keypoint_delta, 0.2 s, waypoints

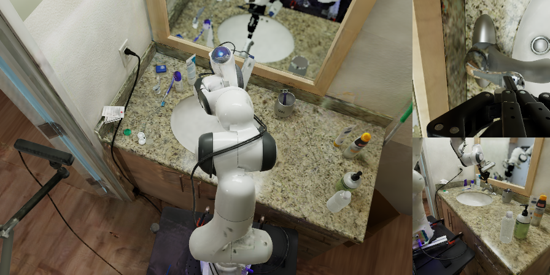R 95 1230 903, 14 92 35, -36 38 -85, 0. Camera 1371, 0 89 45, 100 0 0

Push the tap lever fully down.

R500504497499501495502498503
